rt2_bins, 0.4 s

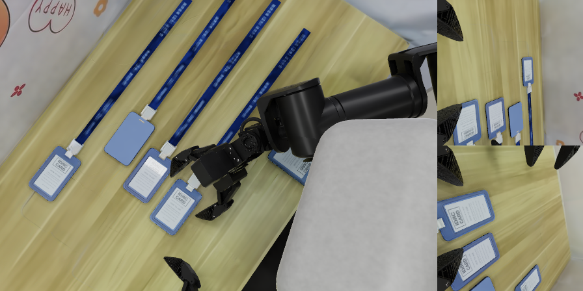R 291 64 38, 28 69 -67, 93 -36 1, 92. L 256 225 93, 78 -13 -61, -15 -99 3, 92. Camera 204 52 1020, 9 -12 -99, -81 -59 0

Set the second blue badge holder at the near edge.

0 129 141 130 117 133 161 0 128 128 128 128 128 128 0
